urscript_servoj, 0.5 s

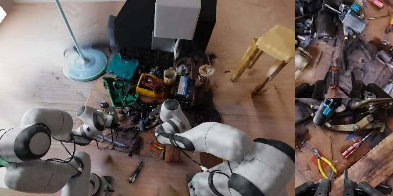R joints 21 -18 17 -159 9 144 -8, 315 -96 147, 5 3 -100, 62 -79 1, 23. L joints -86 -20 82 -164 -31 166 88, 365 206 69, 8 -47 -88, -90 -42 14, 41. Camera -101 10 1187, 54 0 -84, -2 -100 -1
servoj([0.3701, -0.3096, 0.2964, -2.7669, 0.1490, 2.5126, -0.1360]) # right
rq_move(191) # right
servoj([-1.5069, -0.3495, 1.4229, -2.8699, -0.5401, 2.9011, 1.5432]) # left
rq_move(138) # left

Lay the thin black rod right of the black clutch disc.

servoj([0.3685, -0.0182, 0.3652, -2.6530, 0.0232, 2.6227, -0.0218]) # right
servoj([-1.6200, -0.3350, 1.5197, -2.8489, -0.6079, 2.9193, 1.6041]) # left
rq_move(137) # left
